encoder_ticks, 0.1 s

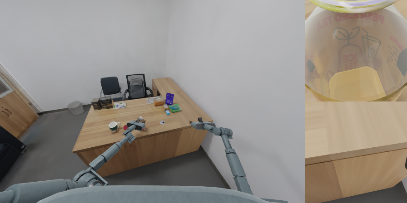R joints 115 -77 -88 -80 17 53 -7, 657 -402 208, 80 1 -60, 2 -100 2, 88. L joints -111 -103 115 -51 33 17 -35, 745 124 125, 83 -28 -48, -32 -95 1, 63. Base. Camera 21 1 908, 81 1 -58, 1 -100 0
3359,1178,1043,1143,2238,2647,1967,88,788,877,3360,1464,2421,2242,1649,63,0,0,2048

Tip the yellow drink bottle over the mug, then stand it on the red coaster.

3359,1178,1043,1143,2238,2647,1967,88,792,918,3409,1388,2354,2306,1661,56,0,0,2048
